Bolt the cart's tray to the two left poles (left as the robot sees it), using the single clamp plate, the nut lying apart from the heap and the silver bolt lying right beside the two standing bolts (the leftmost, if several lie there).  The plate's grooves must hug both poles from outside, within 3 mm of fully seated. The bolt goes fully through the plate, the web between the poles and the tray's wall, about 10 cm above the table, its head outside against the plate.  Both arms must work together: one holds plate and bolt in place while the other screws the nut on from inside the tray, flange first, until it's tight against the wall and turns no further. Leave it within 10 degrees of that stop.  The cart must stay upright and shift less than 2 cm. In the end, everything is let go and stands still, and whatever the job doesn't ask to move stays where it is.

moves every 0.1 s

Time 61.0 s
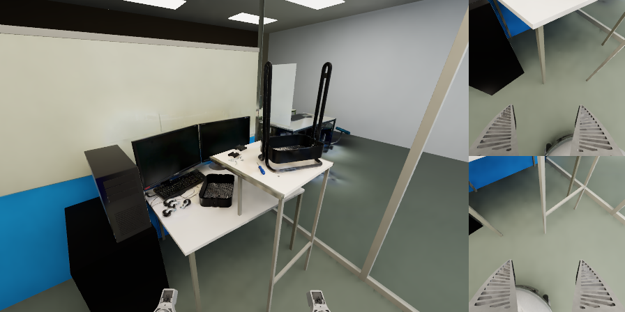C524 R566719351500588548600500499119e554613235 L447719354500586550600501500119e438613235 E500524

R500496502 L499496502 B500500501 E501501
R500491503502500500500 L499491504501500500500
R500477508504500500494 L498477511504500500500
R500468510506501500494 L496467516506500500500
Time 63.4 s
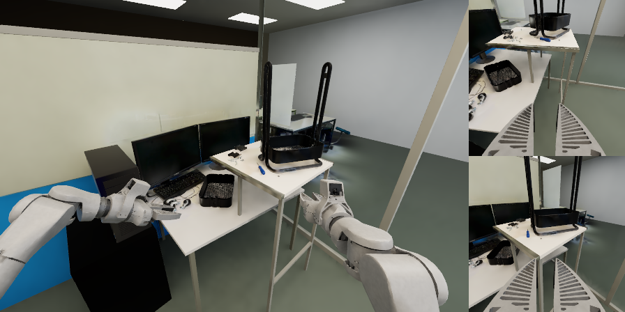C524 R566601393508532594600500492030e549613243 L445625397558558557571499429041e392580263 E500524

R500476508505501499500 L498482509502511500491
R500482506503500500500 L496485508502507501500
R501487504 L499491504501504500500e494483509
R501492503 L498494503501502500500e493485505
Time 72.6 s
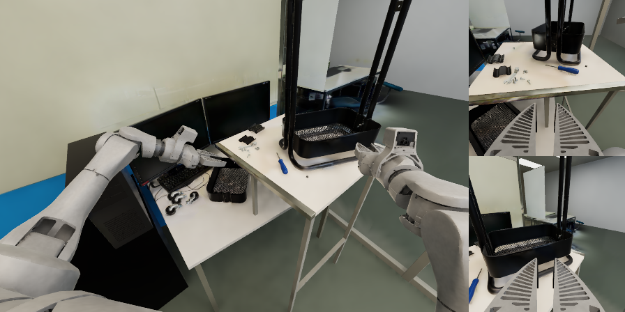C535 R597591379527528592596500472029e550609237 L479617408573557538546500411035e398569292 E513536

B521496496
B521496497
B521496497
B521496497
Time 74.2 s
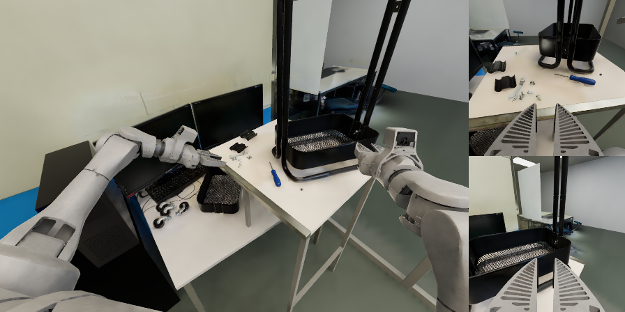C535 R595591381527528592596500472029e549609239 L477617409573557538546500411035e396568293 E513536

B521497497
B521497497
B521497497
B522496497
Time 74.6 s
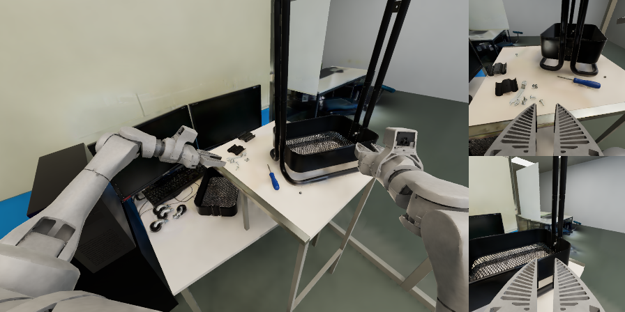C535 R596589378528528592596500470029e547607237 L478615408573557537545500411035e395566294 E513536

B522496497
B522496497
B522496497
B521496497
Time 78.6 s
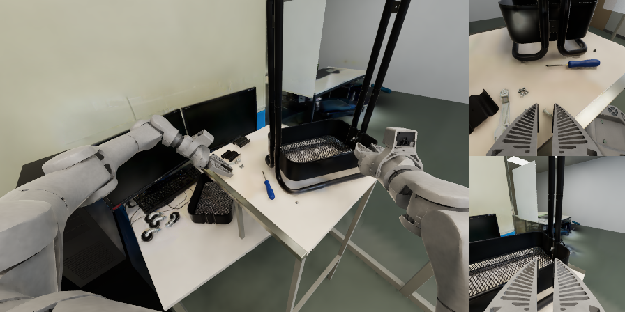C535 R595595378527528592596500472029e548613236 L485639405571570502503500400028e416549322 E513536

L499507498e504494504
L498500503
L499500502
hold
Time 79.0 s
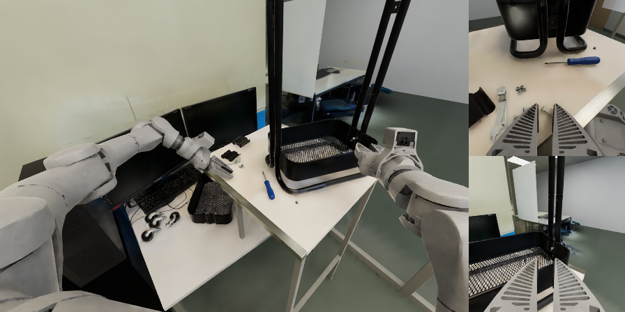C535 R595595378527528592596500472029e548613236 L485640405571571502503500400028e417548323 E513536

hold
hold
L500501500
L500502500
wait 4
L500501499500500500482
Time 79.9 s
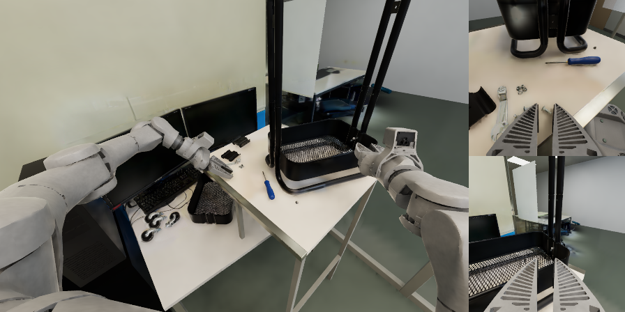C535 R595595378527528592596500472029e548613236 L484640405571571502503500400022e417548323 E513536

L501501499500500500482
L500501499500501500493
L499501499500500500495
L500501499500500500495
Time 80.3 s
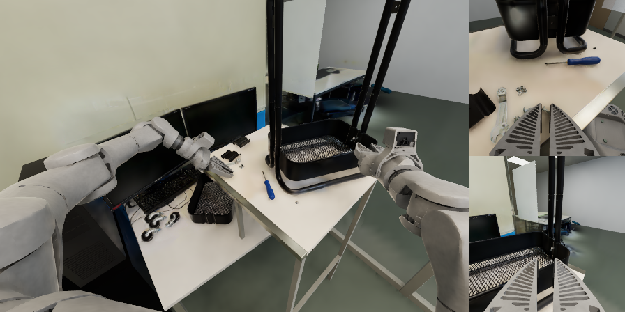C535 R595595378527528592596500472029e548613236 L485640405571571502503500400016e417548323 E513536

L499501500500500500495
L499501500500500500505
hold
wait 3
L500499499
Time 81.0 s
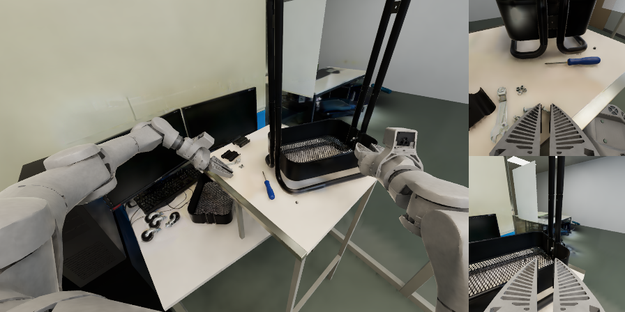C535 R595595378527528592596500472029e548613236 L485640405571570502503500400016e417548323 E513536

L500498499
L501496499500496500500
L502494498500493499500
L501494495500488498500
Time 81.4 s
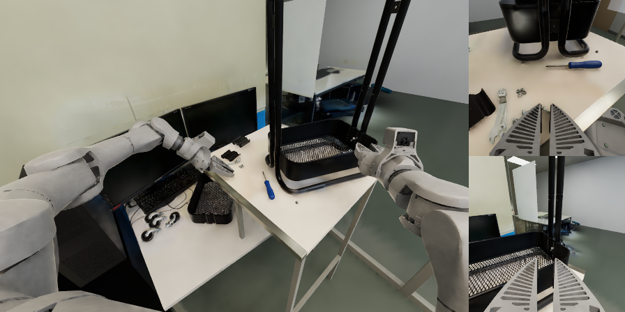C535 R595595378527528592596500472029e548613236 L486638405571570508510501401016e410547319 E513536

L501496495500484498500
L500501492499482498500e467491470
L499502492499481498500e472491472
L499501493499481498500
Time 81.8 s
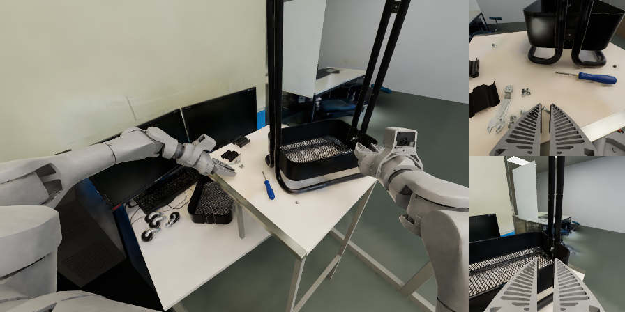C535 R595595378527528592596500472029e548613236 L488636404570566527536500407016e398545307 E513536

L500502492499481498500
L501504491499482498500
L501502491500482498500
L502502492500481498500
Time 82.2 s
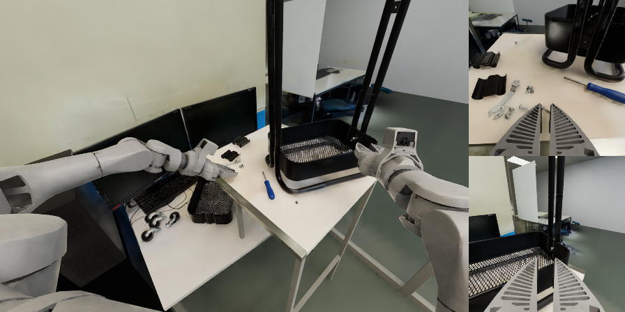C535 R595595378527528592596500472029e548613236 L489636403562564546561498420016e392542299 E513536

L503502492500481498500
L504501492500482497500
L505498493500482497500
L505498494500481497500
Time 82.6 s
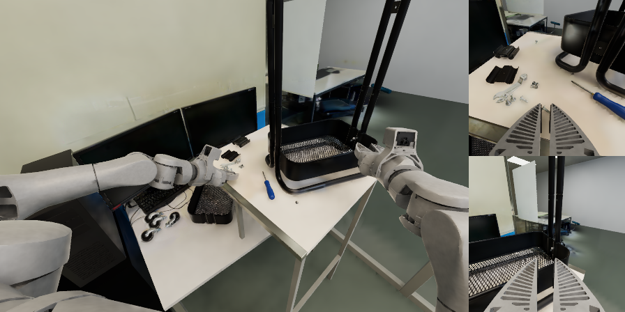C535 R595595378527528592596500472029e548613236 L489636401549562562580496441016e390543296 E513536

L506497494501481496500e501519497
L508499493502482495500e503526498
L508512486500483495500
L509507489501482494500
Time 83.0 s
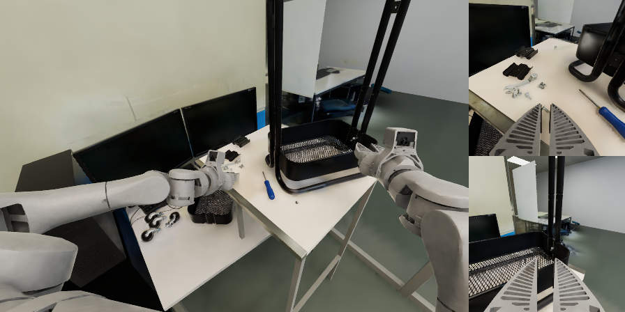C535 R595595378527528592596500472029e548613236 L489635400533557575593493465016e392553296 E513536

L509501493502482494500
L510501493503482494500
L509500494503482494500e521556496
L506503492502481494500e552633426
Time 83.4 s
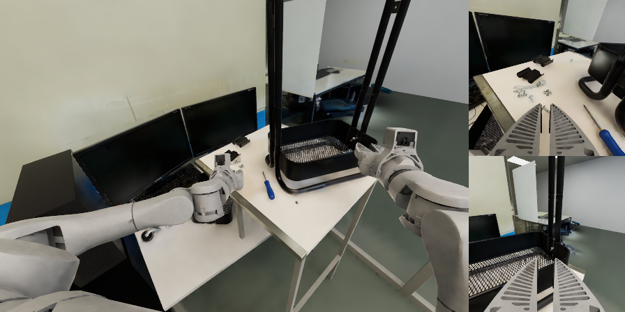C535 R595595378527528592596500472029e548613236 L492629401517548586598488487015e400572294 E513536

L507514487499490496500
L493533479495484496500e572610414
L500536476495481494500e587585426
L512520482499480492500e592558444
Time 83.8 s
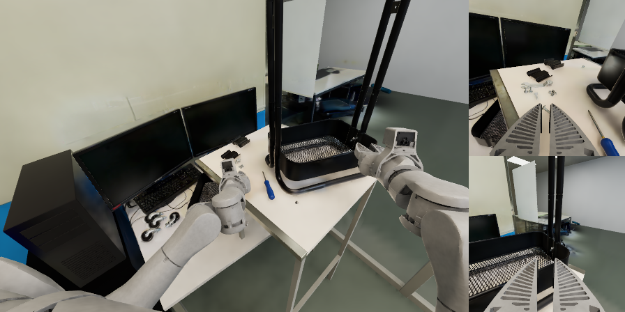C535 R595595378527528592596500472029e548613236 L489633398499545589598485509015e423606270 E513536

L512512487500480491500e585534458
L513508490501481491500
L510504493502481492500
L507504494503481493500e568500480
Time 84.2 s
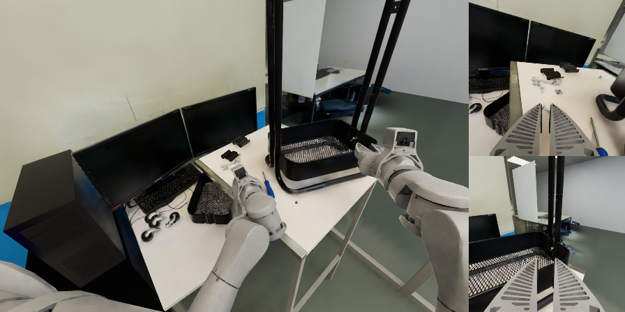C535 R595595378527528592596500472029e549613236 L491635395477542588591476535015e453614258 E513536

L508504493503482493500
L511505493502482493500
L507504496502485495500e549487497
L508505497502489495500
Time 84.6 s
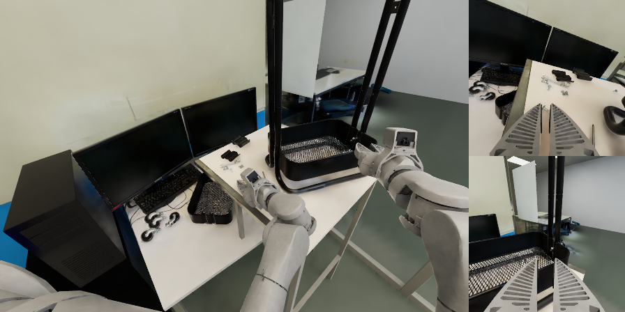C535 R595595378527528592596500472029e549613236 L493637392461541582579469553015e473611254 E513536

L504504499501493497500
L503503500501496498500
hold
L500500501
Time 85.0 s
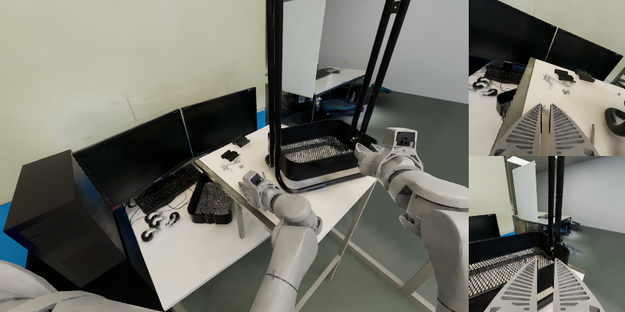C535 R595595378527528592596500472029e549613236 L494638392459541582576466555015e477610255 E513536

L499500501
hold
hold
hold
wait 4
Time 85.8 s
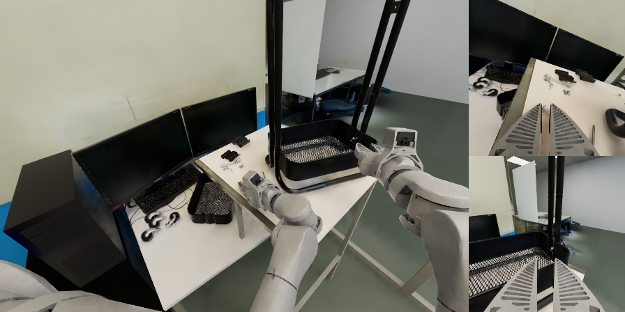C535 R595595378527528592596500472029e549613236 L493638392458540581576466556015e477609255 E513536

L500500500500500500514
L500499500500500500512
L500499500500500500508
hold
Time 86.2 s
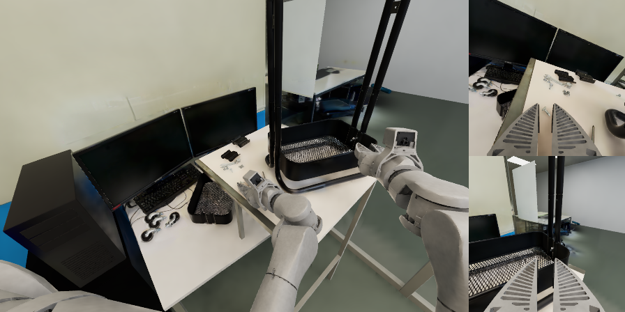C535 R595595378527528592596500472029e549613236 L493638392458540581576466556025e477609255 E513536

L500498500
L500495500
L501493500
L501493499
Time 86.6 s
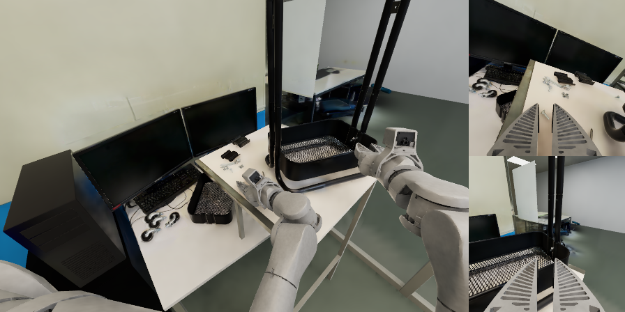C535 R595595378527528592596500472029e549613236 L493636393458540582576465555026e477609255 E513536

L501496499
L501499499
L502500499
L502500499
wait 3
L500498502500501500500
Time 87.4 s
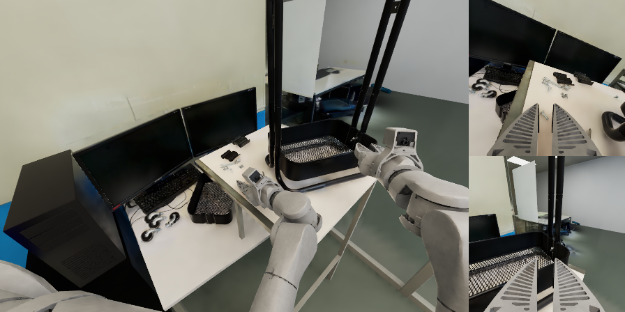C535 R595595378527528592596500472029e549613236 L493635392459540582576466555026e477610255 E513536

L499496504500503500500
L500491512499506501509
L499489519497508502509
L501487534495509503525
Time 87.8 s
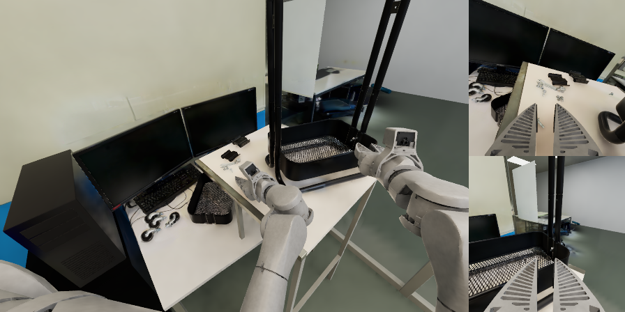C535 R595595378527528592596500472029e549613236 L493632398465542583581470550038e476610258 E513536

L504485545494509505522
L507484553493508506533e500490557
L509486556492508506525e502484564
L501487554492505506523
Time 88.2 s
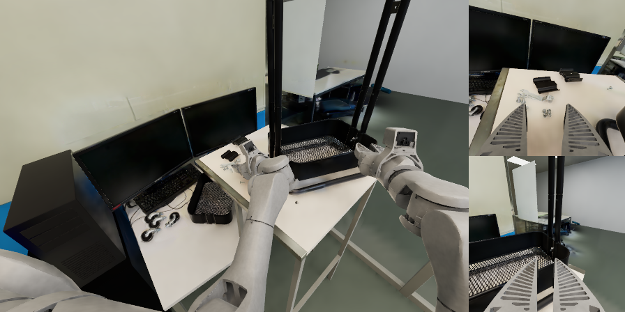C535 R595595378527528592596500472029e549613236 L494630417469550581588483544077e476606277 E513536

L498491549491503506513
L493497542491500506507
L489500537491497505500
L490503530492496503500
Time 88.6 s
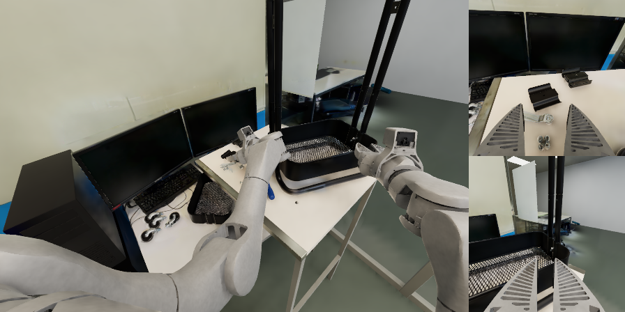C535 R595595378527528592596500472029e549613236 L489632432463558573588497547086e478595297 E513536

L493504525495497502500
L496502518498498501500
L495502512499498500500
L496501508
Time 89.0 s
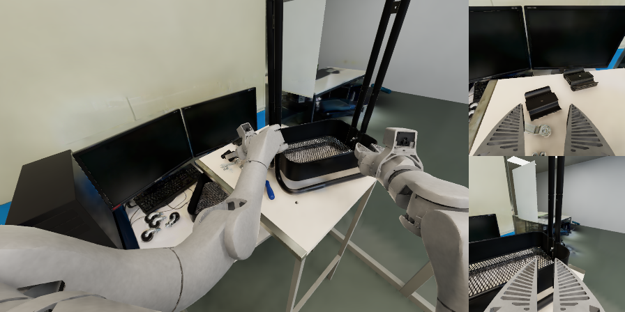C535 R595595378527528592596500472029e549613236 L487635438460561569587501549086e478588306 E513536

L497501505
L498501503500499499500
L499501503
L501499503
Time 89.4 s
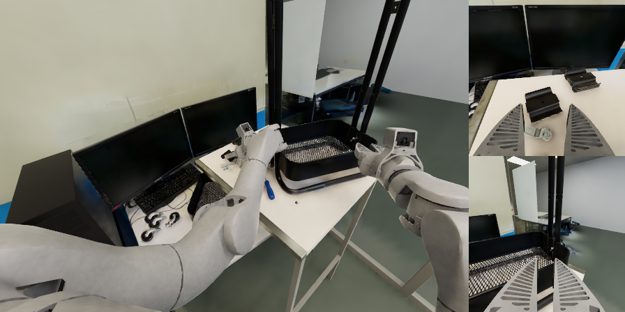C535 R595595378527528592596500472029e549613236 L486635438460561568587501550086e478587307 E513536

L500499502
L500500501
hold
hold
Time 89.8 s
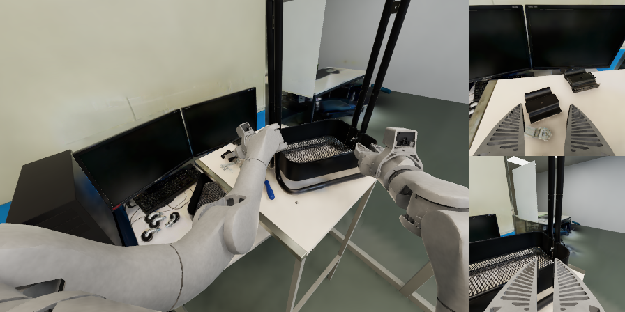C535 R595595378527528592596500472029e549613236 L486635439460561568586500550086e478587307 E513536

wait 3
L499502502
L498504503
L497506503
L497506502
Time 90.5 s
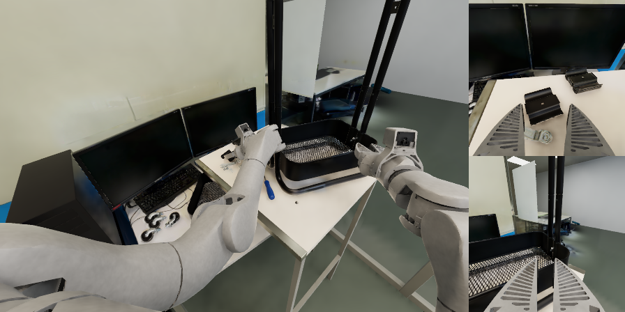C535 R595595378527528592596500472029e549613236 L485636440460561568586500551086e477586308 E513536

L498506501
L499506501
L500506500
L500504500
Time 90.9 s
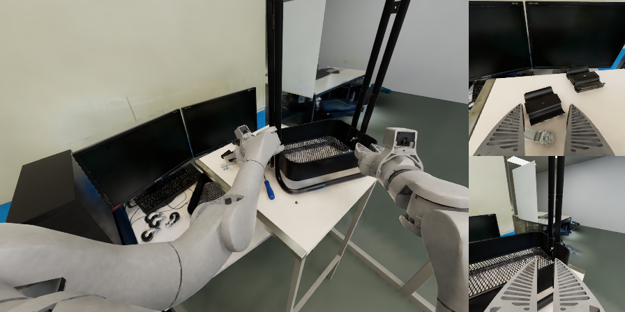C535 R595595378527528592596500472029e549613236 L485638440460561568586500551086e476587308 E513536

L501503500500501500492
L501502500500501500492
L500502499499501500495
L501502499
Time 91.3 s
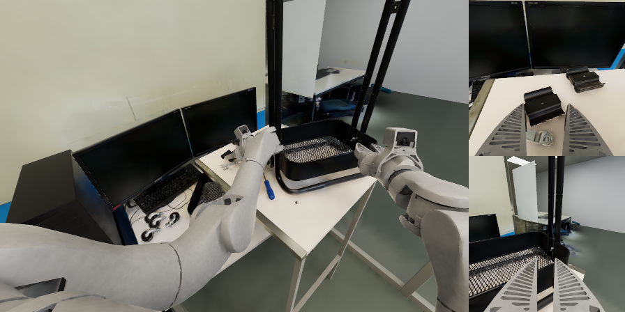C535 R595595378527528592596500472029e549613236 L485638440461561569587500550078e476587308 E513536

L501502499
hold
L500501499500500500490
L500501499500500500490
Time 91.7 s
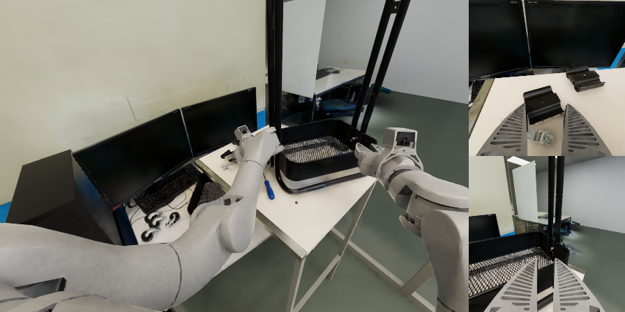C535 R595595378527528592596500472029e549613236 L485639440461561569587500550073e476587308 E513536

L500501500500500500495
hold
hold
L501500500500500500506
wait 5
L500500500
L500499500500501500500
L500497500500503500504
L499495501500505500500
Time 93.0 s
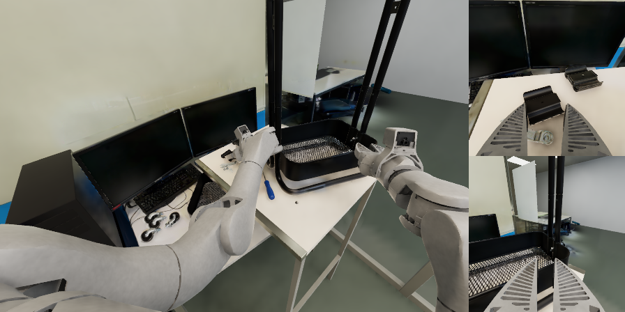C535 R595595378527528592596500472029e549613236 L485638440463561570588500547073e475589307 E513536

L497496501500509500500
L496497501500513500500
L493498499500515501500
L491499499500516501500
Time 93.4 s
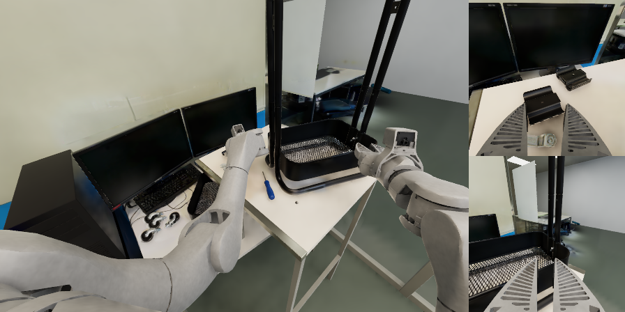C535 R595595378527528592596500472029e549613236 L486636441478561576596499529073e468594303 E513536

L491500500500516501500
L490499500500516501500
L491498500500513501500
L491498500500508502500
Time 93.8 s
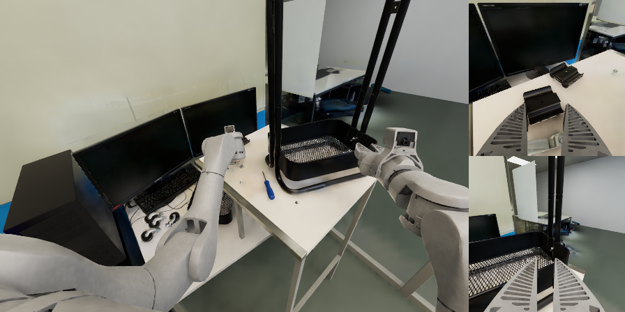C535 R595595378527528592596500472029e548613236 L484636442493561579600499509073e455598302 E513536

L496499500500505501500
L498499500500504500500
L498498500500503500500e487499501
L498498500e489499501
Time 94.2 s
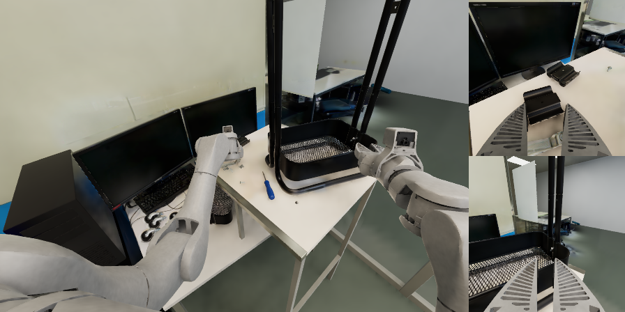C535 R595595378527528592596500472029e548613236 L484636441498562579600499503073e451598302 E513536

L495498500
L497498501
L499498501
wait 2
R496499500501499498500 L499495499501502501500
